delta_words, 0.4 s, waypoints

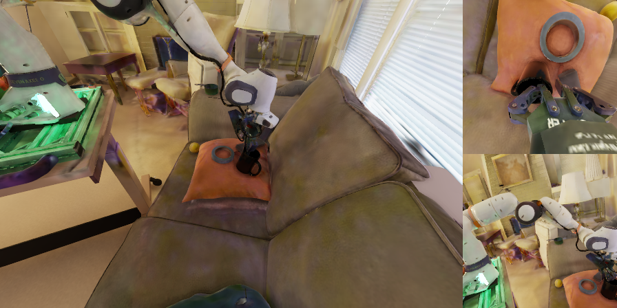R 74 518 591, -15 99 -3, -18 1 98, 32. Camera 685, 1 68 74, 100 -1 0

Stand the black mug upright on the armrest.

R right 9 up 4 away 1 tipaway 1 tipright 1 close 32
